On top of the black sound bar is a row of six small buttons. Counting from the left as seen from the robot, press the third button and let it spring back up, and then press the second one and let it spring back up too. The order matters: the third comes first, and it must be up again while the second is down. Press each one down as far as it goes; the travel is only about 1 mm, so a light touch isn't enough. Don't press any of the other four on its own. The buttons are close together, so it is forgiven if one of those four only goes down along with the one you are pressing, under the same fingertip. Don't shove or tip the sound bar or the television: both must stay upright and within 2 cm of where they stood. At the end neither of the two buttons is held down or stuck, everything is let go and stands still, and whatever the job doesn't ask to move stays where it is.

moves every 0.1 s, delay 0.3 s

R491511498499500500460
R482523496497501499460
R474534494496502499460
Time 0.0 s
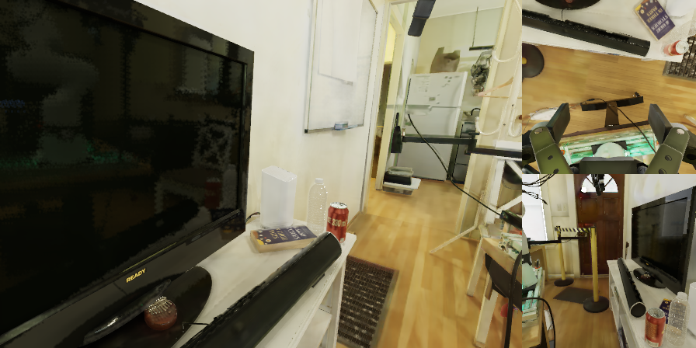C514 R561468365480598506540502592087e685407315

R469540493494503499460
R467542492493503499460
R473532493494503500460
R473531494494503500460
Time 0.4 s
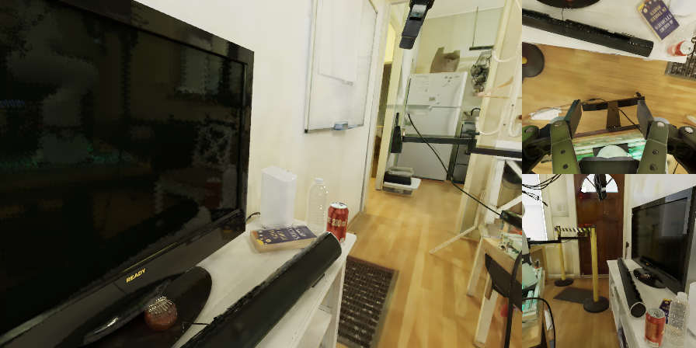C514 R557474364481598505540503591060e682405317

R472531493493504500463
R470534492493504500473
R474528494494504500483
R473529494493504499492
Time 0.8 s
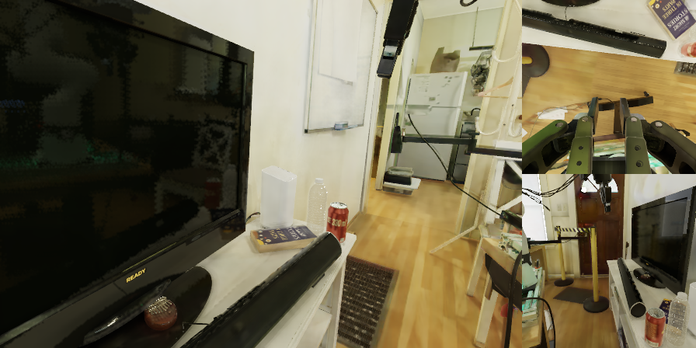C514 R549486362483598499542508590017e671401321

R471530494492504499500
R467533494491504499500
R471527496492504500500
R470529497492504499500
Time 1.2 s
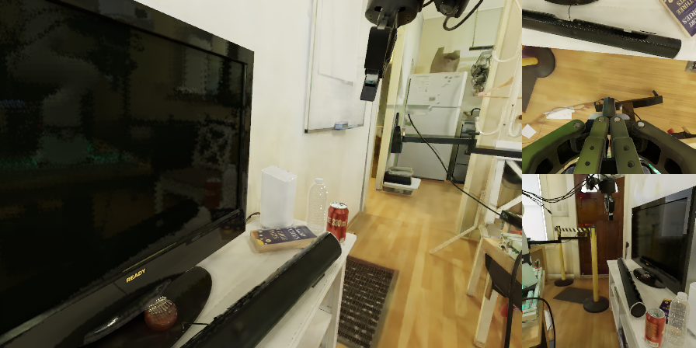C514 R543495360484599495544512589000e663399324

R468530497491504499500
R466533496491503499500
R470527498493502500500
R469530498492502500500
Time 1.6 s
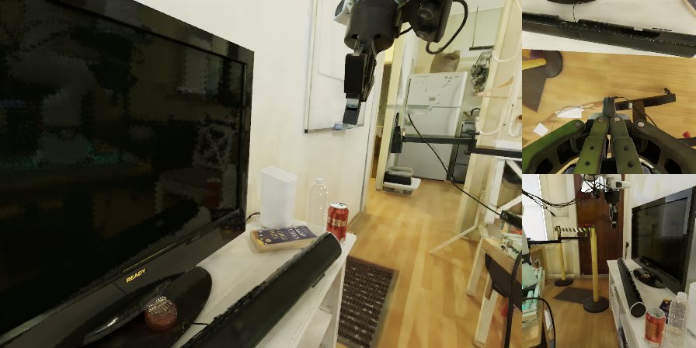C514 R537504358485598488548518586000e652398328

R468531497492502500500
R466534496491503499500
R471529498493502500500
R470531498493502500500
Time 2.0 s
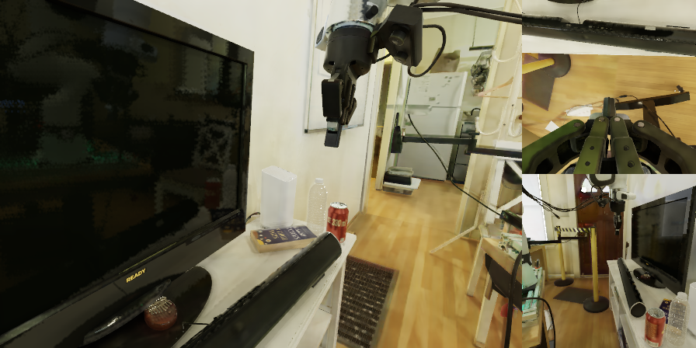C514 R529515356486597480552525582000e638399332

R468533498492502500500
R466535497491503500500
R470529499493502500500
R469532499493502500500
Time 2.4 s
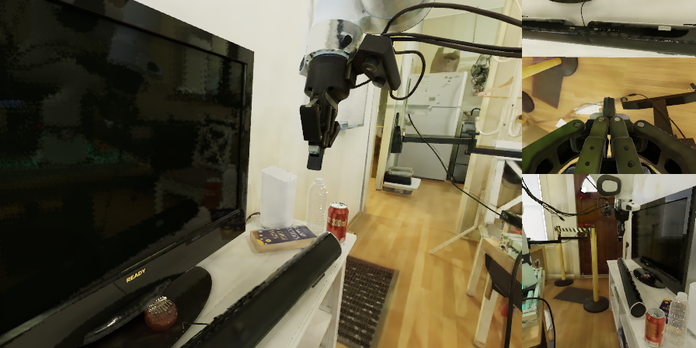C514 R522525355487595473555530578000e626402335

R468534498493502500500
R466537496492503500500
R471531497493502500500
R470533497493502500500
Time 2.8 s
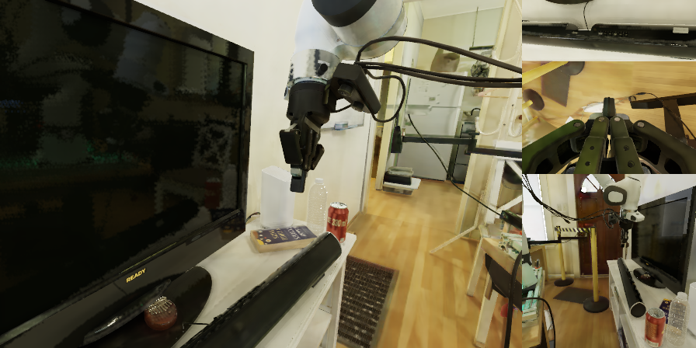C514 R516533354488594467557534575000e616407337

R469534498493502500500
R467537497492502500500
R472531498493502501500
R473533498493502501500
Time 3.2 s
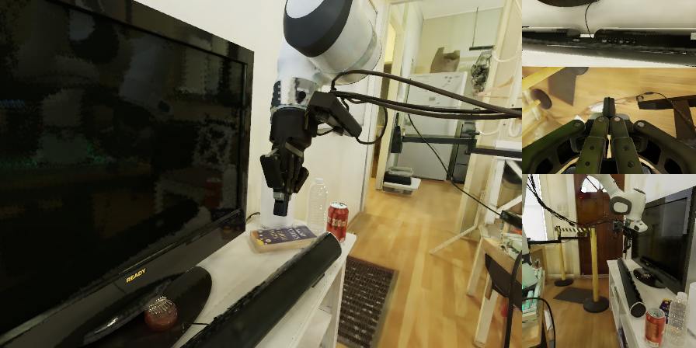C514 R509544352488592462559537571000e605413340

R472534497494502501500
R470537497493502501500
R473531497494501501500
R475531498496501501500
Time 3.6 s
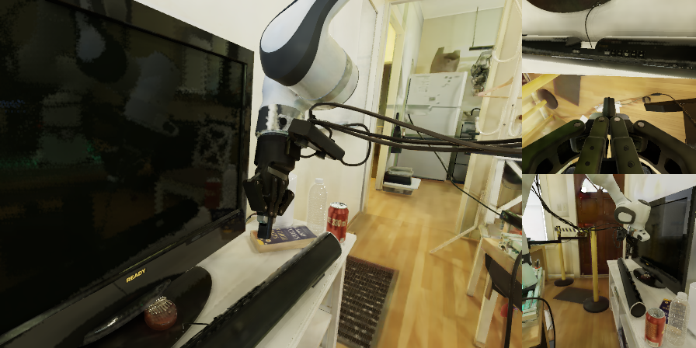C514 R503554351488590458561540568000e596421343

R477529499497501501500
R479526499497501502500
R481523499497501502500
R484517500498501502500
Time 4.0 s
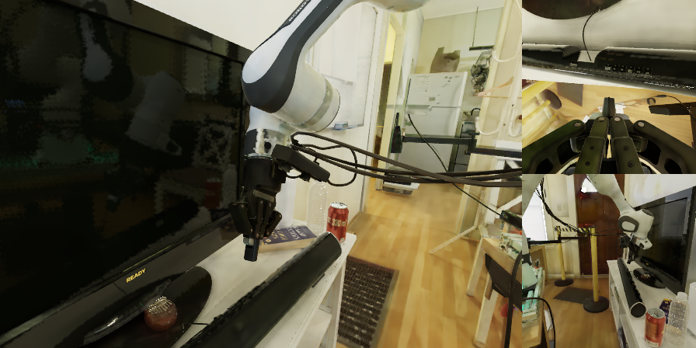C514 R498564350489589455562542566000e589429345

R486514501498501502500
R487511501498501502500
R488510501498501503500
R490510500498501503500
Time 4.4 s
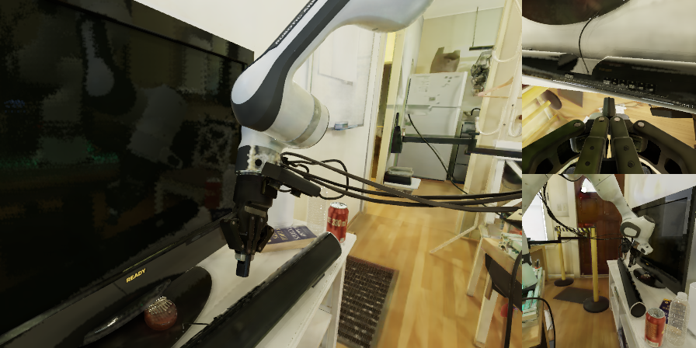C514 R495571349489588454563542566000e585435347

R491510500
R491510500
R491509501
R492506501
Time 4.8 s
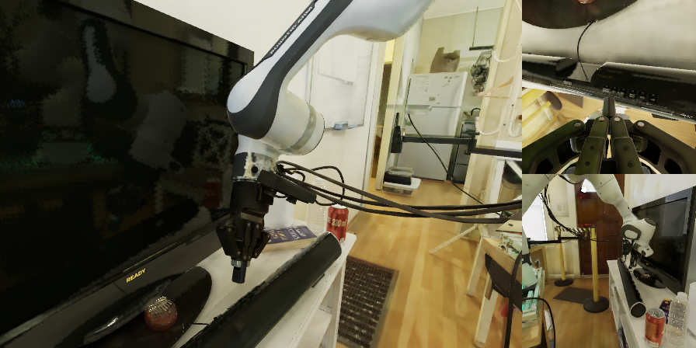C514 R493574349489588453562542566000e583438347

R492503501
R493501501
R494500501
R494500500
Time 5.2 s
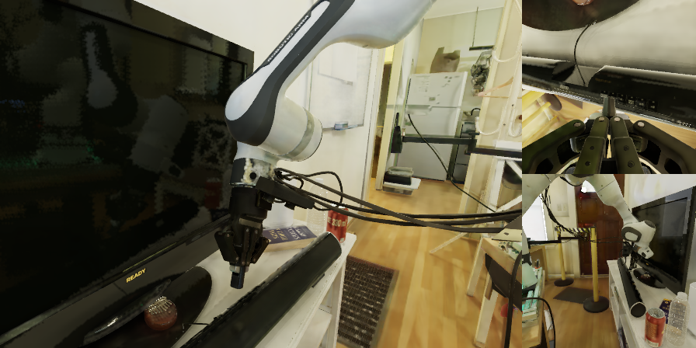C514 R492576349489588453562543565000e582440348

R495500500
R496500500
R497501501
hold
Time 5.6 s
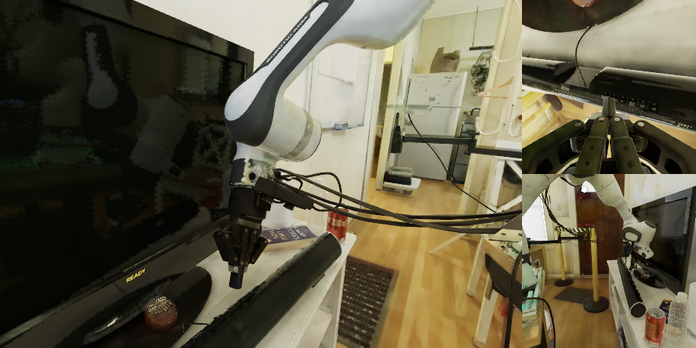C514 R492576349488587453562543565000e582441348

hold
hold
hold
hold
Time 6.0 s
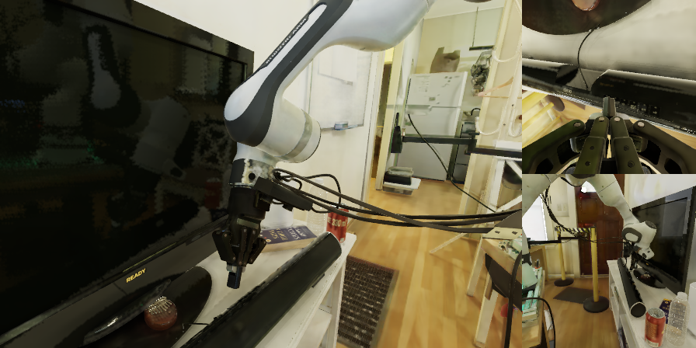C514 R491577350487587452562545564000e582441349

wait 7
R504500500
R508501500
R510502499
R512504499
R511505499
R509505499
R507506499
R506507499
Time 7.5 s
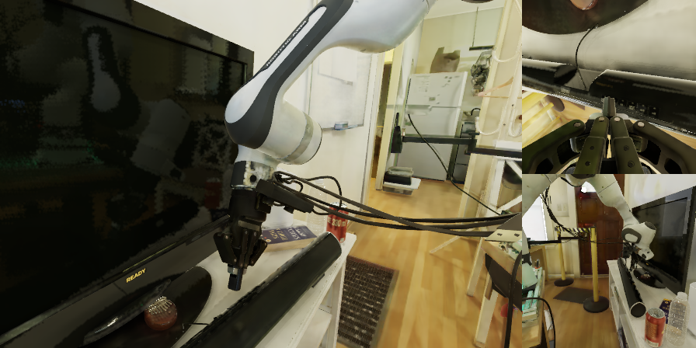C514 R492578350487587452562545564000e582441349

R506508499
R506508498
R505508498
R504508498
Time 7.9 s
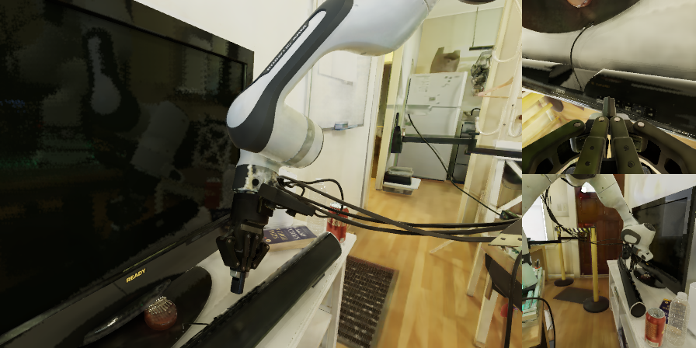C514 R493580350487587453562545565000e582442349

R504506498
R503504499
R504503499
R504503499
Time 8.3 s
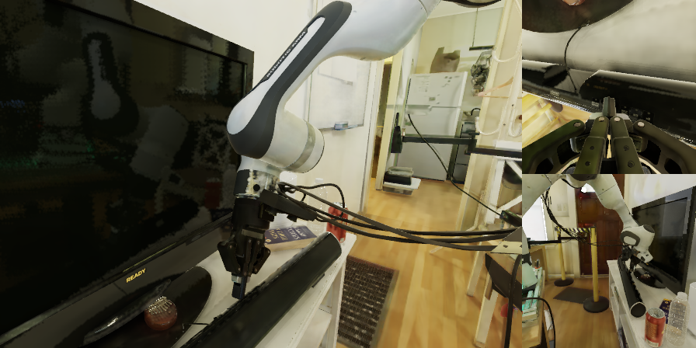C514 R493582349487587453562544565000e581443349

R504503499
R504503499
R504503499
R504503499
R504503499
R503498499
R503493499
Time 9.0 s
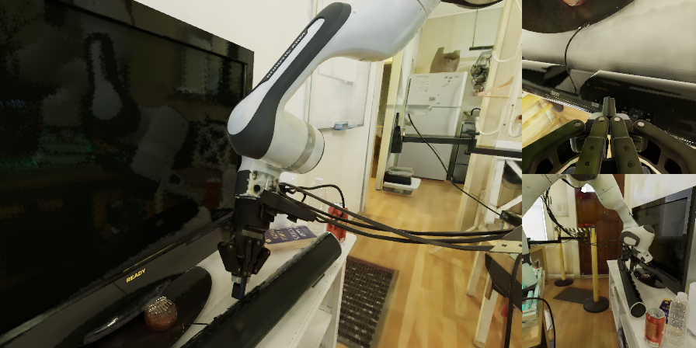C514 R493582349486587452562545564000e581443349

R500491496
R497488492
R497488492
R495489491
R494489492
R495492493
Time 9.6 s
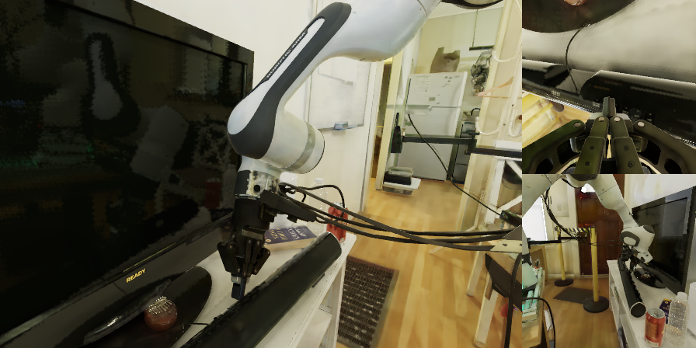C514 R493582349486587452562546564000e581443349

R496495494
R497498496
R498500498
R498503498
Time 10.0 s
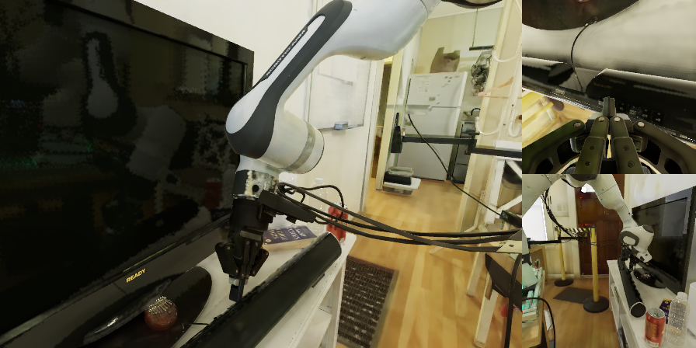C514 R492581347486586452561546565000e581443349

R498505498
R498505498
R498505498
R498505498
R498505498
R498505498
R498505498
R498505498
R498505498
R498495499
R497486500
R500469498
R504452497
R515434494501501498540
R527422490501500497540
R539417487501500496540
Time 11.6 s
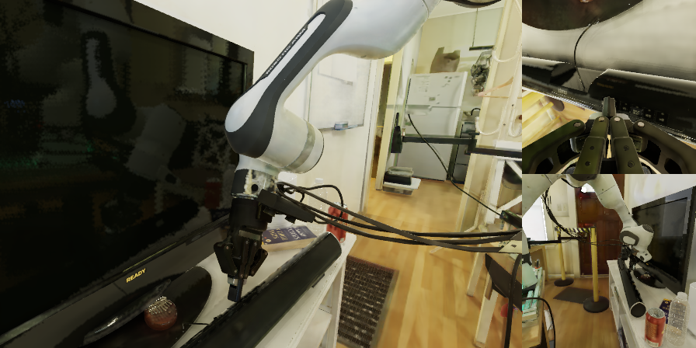C514 R491579347485586452561546565000e583440348

R536437490501500496540
R541439490501500495540
R540448492501500495540
R538450492501500495540
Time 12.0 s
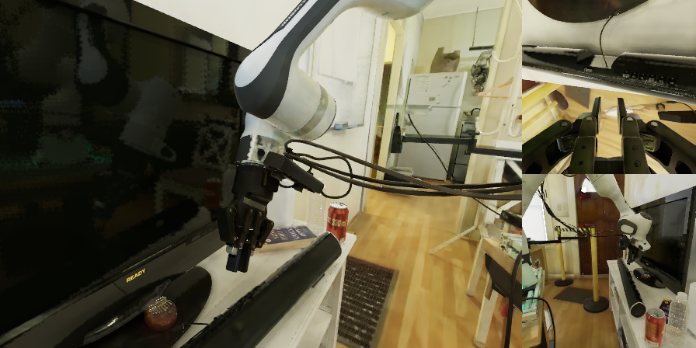C514 R494562344484586452560547564025e589430346

R529461495500500496540
R522472496500500496530
R516482498500500496521
R512488499501500496512
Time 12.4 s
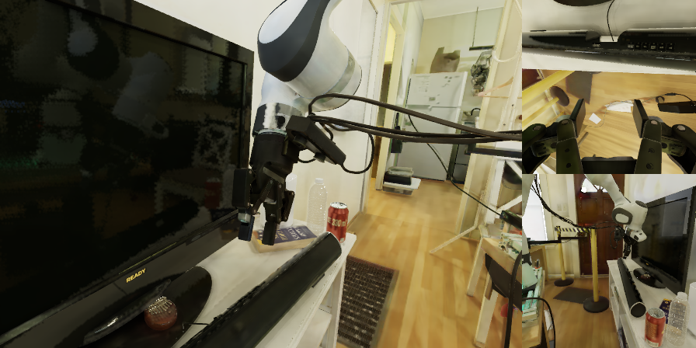C514 R501550342484587452561547564061e598419343

R509490500501500496500
R507489500501500496500
R505489500
R503490500
